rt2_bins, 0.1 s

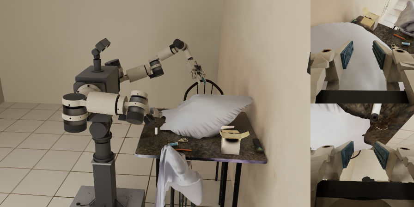R 342 62 137, 20 83 -51, -97 11 -20, 37. L 630 296 303, 42 -64 -65, -84 -55 0, 36. Camera 514 -1715 876, -10 93 -34, 99 10 0

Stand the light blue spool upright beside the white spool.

0 130 126 132 122 122 137 126 128 128 128 128 128 128 132
